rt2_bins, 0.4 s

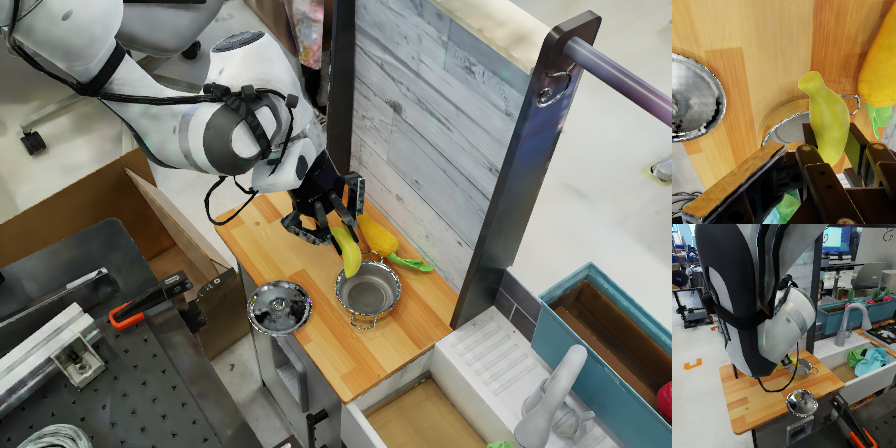R 595 142 81, 21 -36 -91, 98 3 21, 23. Camera 260 -361 884, 33 52 -78, 84 -54 0

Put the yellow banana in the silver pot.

0 131 101 109 131 129 126 254
